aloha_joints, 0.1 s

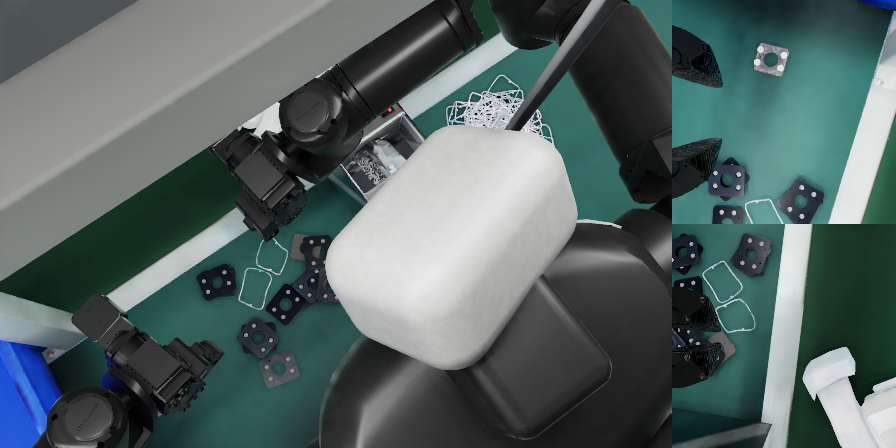R joints -80 -18 106 -102 -158 8 -71, 319 41 94, 0 1 -100, 13 -99 -1, 11. L joints -75 86 -114 -140 140 9 65, 202 264 87, -1 -1 -100, 27 -96 0, 51. Camera 73 110 1128, 19 -13 -97, -57 -82 0
[-1.318, 1.493, -1.990, -2.435, 2.443, 0.159, 1.128, 0.55, -1.402, -0.310, 1.851, -1.782, -2.760, 0.137, -1.239, 0.12]

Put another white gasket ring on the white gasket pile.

[-1.318, 1.493, -1.990, -2.435, 2.443, 0.159, 1.128, 0.56, -1.376, -0.267, 1.873, -1.711, -2.739, 0.148, -1.214, 0.12]
